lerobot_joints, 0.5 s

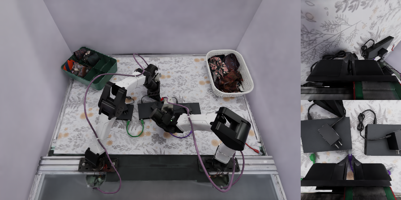R joints 60 97 49 -14 36 48, 243 -46 25, 71 3 -71, 5 -100 1, 12. L joints -31 136 108 -45 23 -26, 383 -16 17, 4 -48 -88, -15 -87 47, 0. Camera -188 19 950, 52 2 -85, 0 -100 -2
{"right_j1.pos": 59.7, "right_j2.pos": 96.7, "right_j3.pos": 48.6, "right_j4.pos": -14.0, "right_j5.pos": 36.3, "right_j6.pos": 47.6, "right_grip.pos": 13, "left_j1.pos": -30.9, "left_j2.pos": 136.1, "left_j3.pos": 108.5, "left_j4.pos": -45.0, "left_j5.pos": 22.9, "left_j6.pos": -26.1, "left_grip.pos": 0}

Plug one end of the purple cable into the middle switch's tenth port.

{"right_j1.pos": 58.1, "right_j2.pos": 97.7, "right_j3.pos": 49.6, "right_j4.pos": -6.3, "right_j5.pos": 39.3, "right_j6.pos": 46.3, "right_grip.pos": 0, "left_j1.pos": -31.8, "left_j2.pos": 136.4, "left_j3.pos": 108.1, "left_j4.pos": -49.0, "left_j5.pos": 25.4, "left_j6.pos": -26.3, "left_grip.pos": 0}
